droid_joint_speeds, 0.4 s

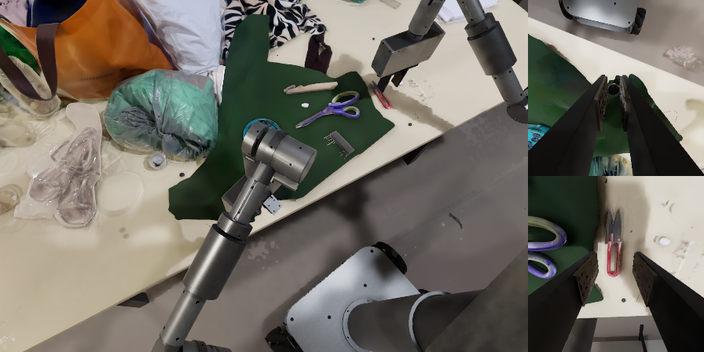R joints 130 -89 -77 -89 20 125 27, 539 -339 60, 0 0 -100, -22 -98 0, 38. L joints 42 98 -58 -94 -40 115 101, 471 159 51, -1 -1 -100, -17 98 0, 12. Torso joints 227. Base. Camera 271 297 750, 33 -25 -91, -60 -80 0

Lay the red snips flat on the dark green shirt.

[0.00, 0.00, 0.00, 0.00, 0.00, 0.00, 0.00, 0.51, -0.40, 0.20, 0.01, 0.67, 0.27, -0.47, 0.62, 0.93, 0.000, 0.000, 0.000, 0.002]
